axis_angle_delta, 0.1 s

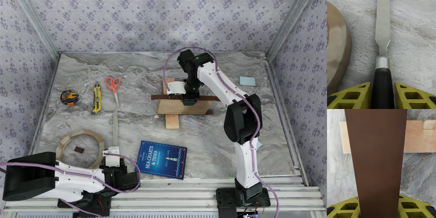R 377 -97 126, 0 13 -99, 100 5 0, 22. L 153 203 19, 77 11 -63, 11 -99 -3, 21. Camera -144 3 971, 49 0 -87, 0 -100 0

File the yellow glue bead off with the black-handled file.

right position: -0.1 -0.1 -0.3; rotation: -0.61 0.67 0.43 1.0; gripper: 0.0
left position: 0.9 -2.1 2.8; rotation: -0.36 -0.30 -0.88 3.0; gripper: 0.0
